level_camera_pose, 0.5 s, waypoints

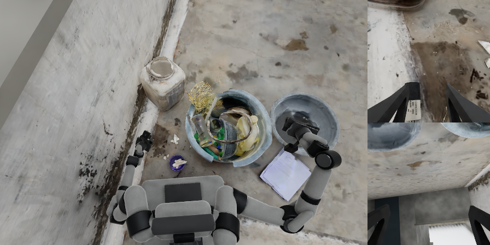R 511 881 337, 18 64 75, -93 -13 34, 89. L -233 1318 399, 36 62 70, 87 5 -49, 43. Camera 1404, -1 93 36, 100 1 0
R628720334518564575407487534089 L442830350536562570587505451043

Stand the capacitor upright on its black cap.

R628720334518564575407487534090 L437833354531559575592502461044
